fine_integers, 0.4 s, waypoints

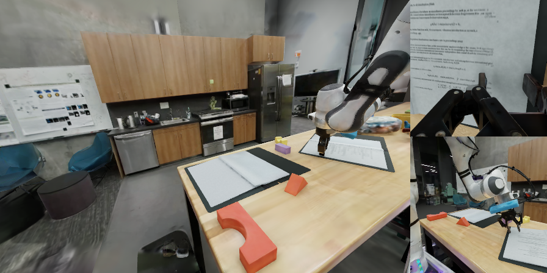R 381 -352 24, 7 -35 -93, -13 93 -35, 45. Camera 152 499 369, 81 -51 -30, -56 -82 -10
38066,-35215,2444,-2242,30391,-5548,4523

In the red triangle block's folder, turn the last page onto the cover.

36924,-34932,2768,-2614,30535,-5328,4499
